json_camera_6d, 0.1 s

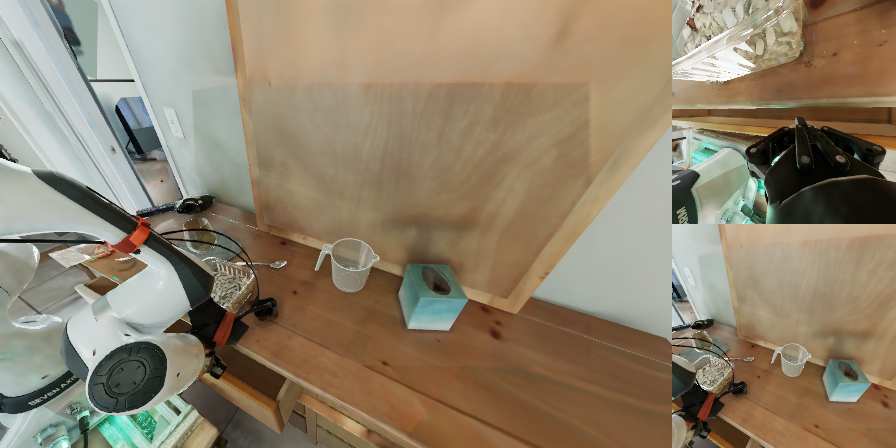R -321 330 533, -25 46 85, 84 54 -4, 1. Camera 536, 5 -82 -57
{"arm": {"position": [-0.321, 0.330, 0.533], "rotation": [0.484, -0.705, 0.518, 0.838, 0.544, -0.044], "gripper": 0.001}}

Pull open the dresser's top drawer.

{"arm": {"position": [-0.328, 0.350, 0.519], "rotation": [0.454, -0.624, 0.636, 0.833, 0.550, -0.056], "gripper": 0.000}}
